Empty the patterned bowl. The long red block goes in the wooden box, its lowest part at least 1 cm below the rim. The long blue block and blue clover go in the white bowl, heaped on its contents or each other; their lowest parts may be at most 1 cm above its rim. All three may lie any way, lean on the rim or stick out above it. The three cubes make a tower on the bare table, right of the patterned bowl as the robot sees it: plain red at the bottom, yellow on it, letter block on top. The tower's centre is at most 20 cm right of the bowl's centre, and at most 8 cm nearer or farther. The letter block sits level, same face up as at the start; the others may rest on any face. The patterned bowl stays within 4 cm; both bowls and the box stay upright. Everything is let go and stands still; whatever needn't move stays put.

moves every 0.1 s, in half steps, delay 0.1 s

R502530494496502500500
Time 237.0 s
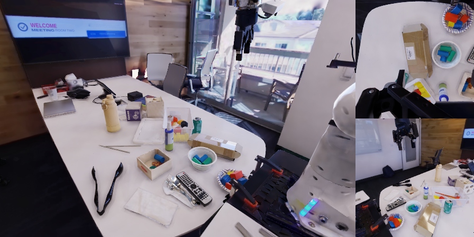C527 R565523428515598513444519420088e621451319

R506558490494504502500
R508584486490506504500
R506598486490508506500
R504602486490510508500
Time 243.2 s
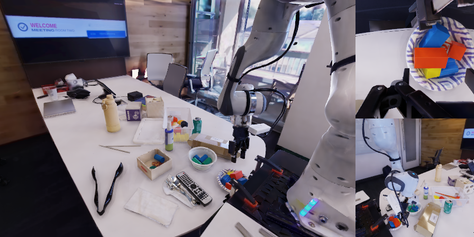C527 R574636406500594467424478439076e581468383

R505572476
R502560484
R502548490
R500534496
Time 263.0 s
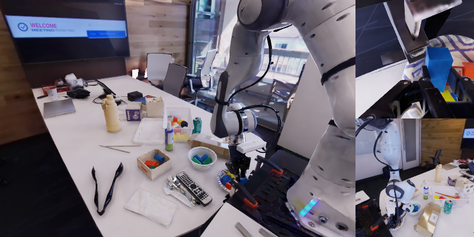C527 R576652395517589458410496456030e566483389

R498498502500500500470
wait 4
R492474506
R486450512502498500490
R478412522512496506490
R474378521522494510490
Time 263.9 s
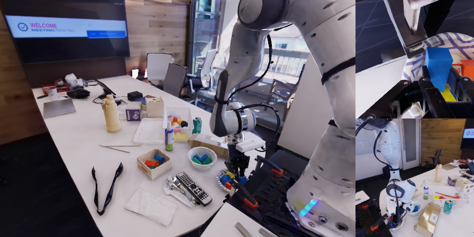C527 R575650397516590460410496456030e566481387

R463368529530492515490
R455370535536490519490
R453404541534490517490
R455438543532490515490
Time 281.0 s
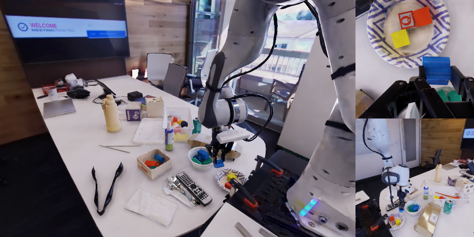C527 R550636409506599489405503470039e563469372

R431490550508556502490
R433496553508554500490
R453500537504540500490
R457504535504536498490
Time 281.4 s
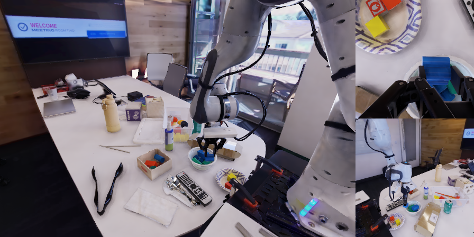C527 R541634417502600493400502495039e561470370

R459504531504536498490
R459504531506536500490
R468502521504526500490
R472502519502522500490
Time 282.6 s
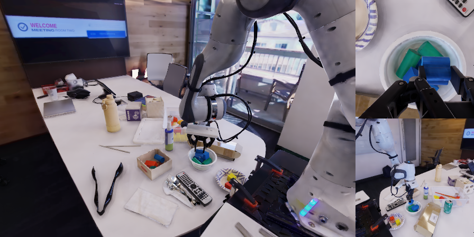C527 R530636427500600500403500525039e554476370

R490498504500508498490
R492496500500506498490
R494496498498506500490
R494496498498506500490
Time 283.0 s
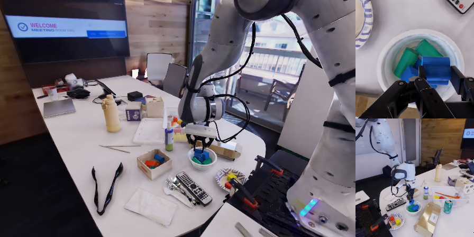C527 R530636428500600501404500527039e553477370

R494496498
R496496498
R496498498
hold
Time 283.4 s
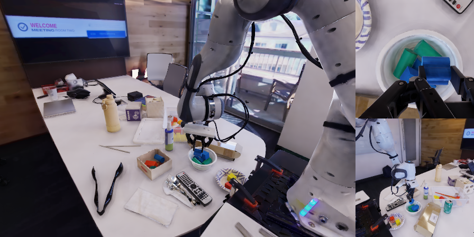C527 R529635428500600500404500529039e552477369

hold
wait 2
R504524498
R506546494
R504554494
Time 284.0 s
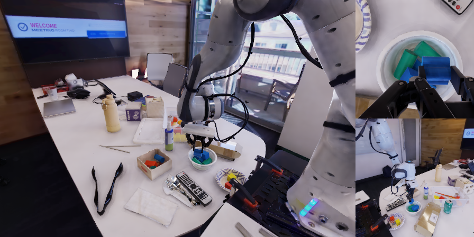C527 R529636427500600499405500530039e552477369

R502552500
R500538508504496500490
R498526512506496502490
R494514514506496502490
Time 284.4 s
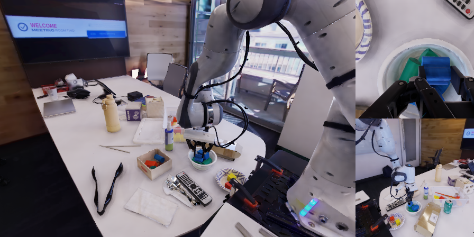C527 R530643425502600498405502531039e550481371

R494508512506496504490
R496504512506494504490
R496502510504494504490
R498502508504494504490
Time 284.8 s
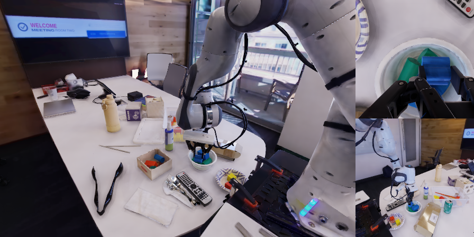C527 R530644426502600498405502531039e549483372

R498502508504496502490
R498502506504496502516
R500502504504498502516
R500502502502498500516
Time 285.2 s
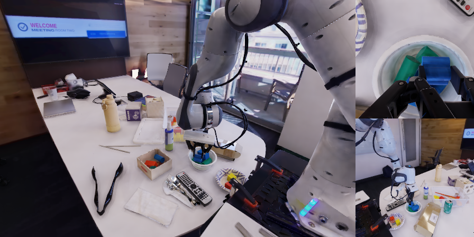C527 R529644427500600500404500530041e550483373

R502502498500500500510
hold
hold
hold
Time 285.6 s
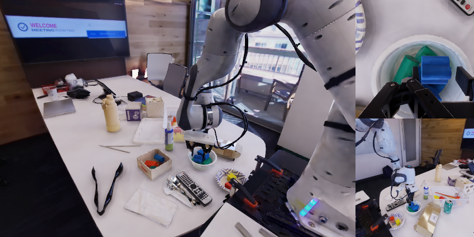C527 R529644427500600500404500529055e550482373

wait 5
R502472498
R502444498500504500500
R518426480496518498500
R537414455490532496500
R554430427486538496493
R566448411486538496494
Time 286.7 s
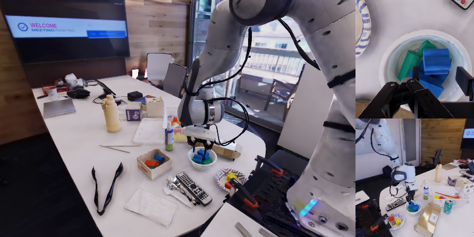C527 R532638427501600500407501537053e552478370

R572466406486536496500
R576476404486536496500
R574478408486536496500
R568478412488536496500
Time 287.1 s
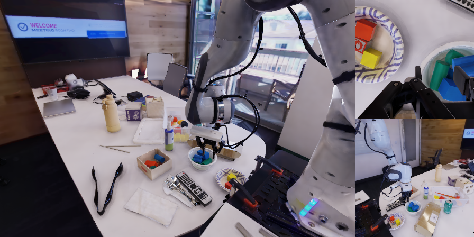C527 R542635416503600494415505552048e556472366

R564484413490536498500
R560490415490536498500
R554494423492534498500
R539492447494526500500
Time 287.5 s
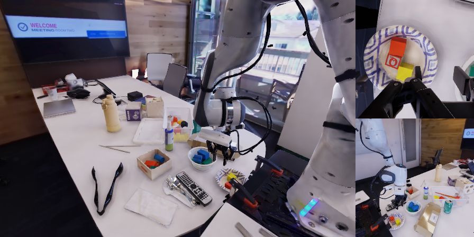C527 R553636404504599488425511565048e558469365

R529500461496524500500
R521506468496522500500
R519510472496520500500
R519512476498516500500
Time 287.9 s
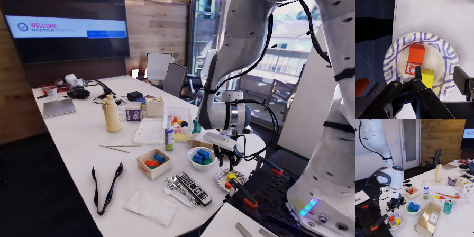C527 R558637397503599485433513573048e559469366

R516514482498512500500
R516514486498510498500
R514514488498508498500
R514514488498506498500
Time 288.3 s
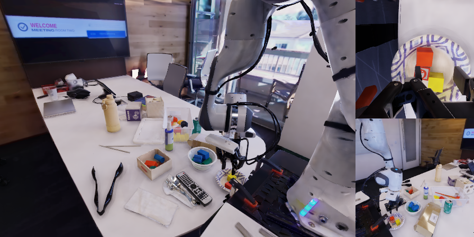C527 R560639394502599483438515577048e560470368

R512514488498506500500
R510512492
R508508496
R504506500
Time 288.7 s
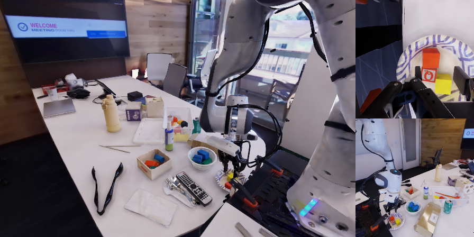C527 R562641392502598482441516579048e560471370

hold
R498502504
R498502504
R498502504
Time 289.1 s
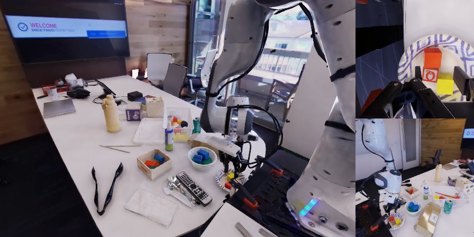C527 R562641392502598482441516579048e560471371

R498502504
R498502504
R498502504
hold
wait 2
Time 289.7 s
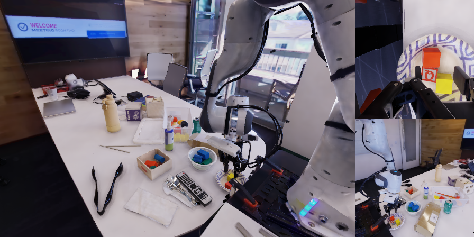C527 R562641393502598482441516579048e560472371

hold
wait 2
R500518496504500502500
R500540492506500504500
R502558490
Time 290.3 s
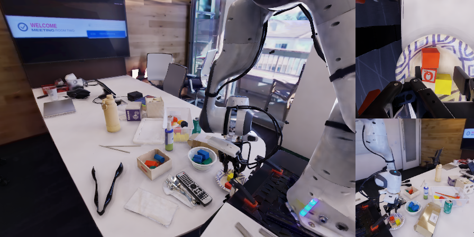C527 R562642392501599484441514580048e560473372

R504570492
R504564498
R502556502
R498540504
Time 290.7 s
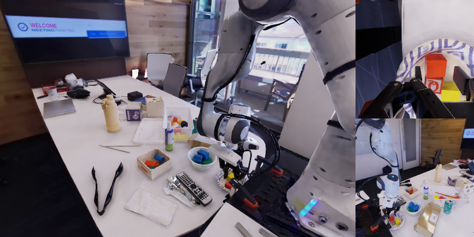C527 R562650390500599484441513580048e559480381

R496528506
R498516504
R500508504
R502504506
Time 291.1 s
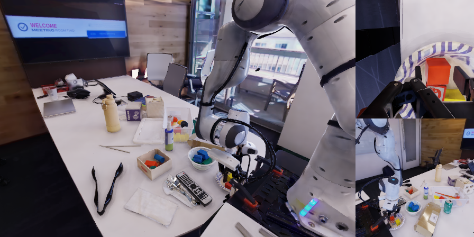C527 R562654389500599484441513580048e557485384

R502500506
R502500508
R502498508
R502498508
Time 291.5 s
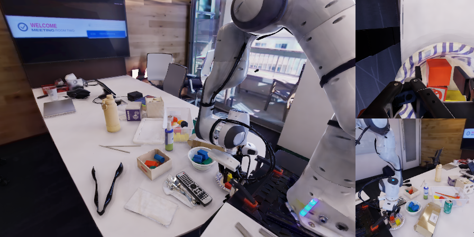C527 R562655389500599484441513580048e557486384

R500498506
R500498504502498498460
R500500502500500500460
R500500500500500500460
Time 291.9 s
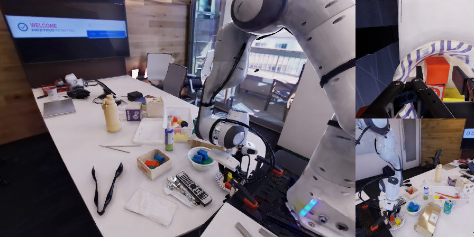C527 R562655390501599485441512580041e557486384

R500500498500500500464
R500500498500500500471
R500500498500500500471
R500500498500500500471
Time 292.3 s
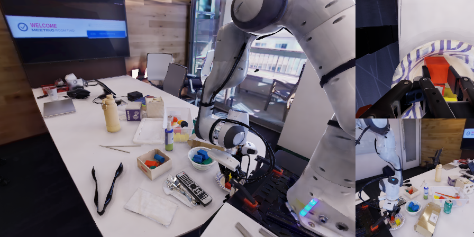C527 R562654390501599485441512580029e557486384

hold
hold
hold
hold
R500474500
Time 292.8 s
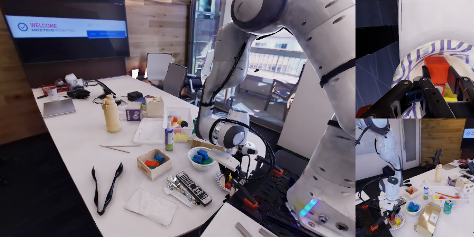C527 R562654390501599485441512580029e557485384

R500446500
R502406508504500498490
R504368512506500498490
R493374532510500498490
R479394540508502502490
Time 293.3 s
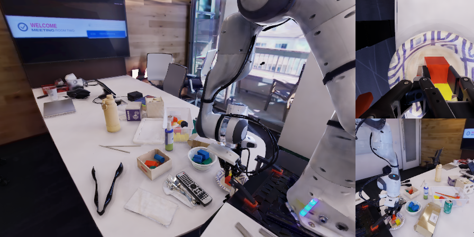C527 R562647395503599489440511579029e559479379

R473426531504504502490
R509458530500504502490
R547478531500504500490
R573490532
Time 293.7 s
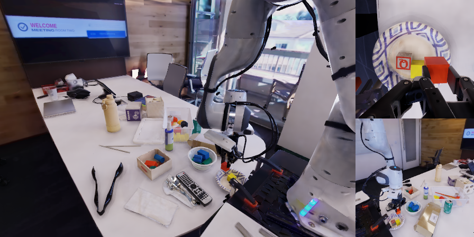C527 R559636404502600495440505580029e562470370

R587492540500500498490
R591494546
R587496548502498498490
R579512548504498498490
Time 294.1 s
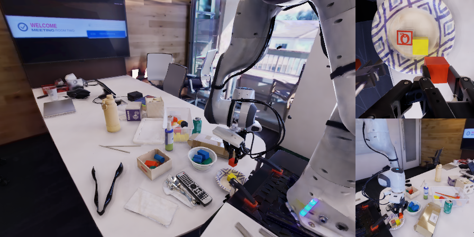C527 R571636411503600497441504581029e566470375

R569528550506496498490
R557540547506498498490
R537540535
R523546527
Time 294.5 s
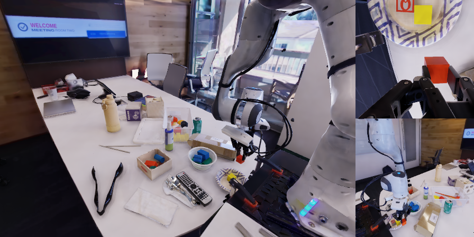C527 R582638418504600500441502580029e573472383

R512546520502500500490
R506544518
R506542516502500500490
R508536516e553544557
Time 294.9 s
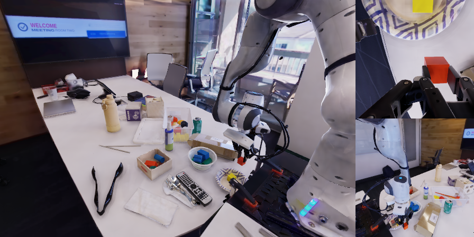C527 R584644421504600501441502580029e578478392

R506532516
R504526514502500500490e549536543
R502522512e547534539
R500522512e547534537
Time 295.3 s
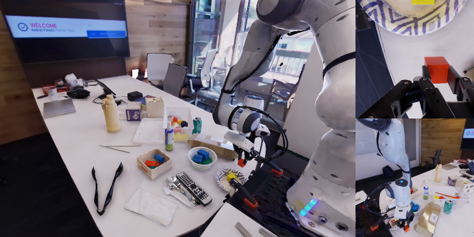C527 R586648422505600502441502580029e584483398

R500524516
R504522516
R504516510e516510510
R500508506e504502502
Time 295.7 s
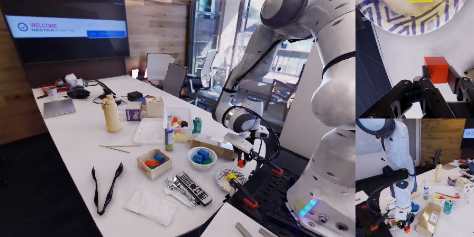C527 R586650423504600502441501581029e589487402

R496502508
R496500508
R496500508
R498500506
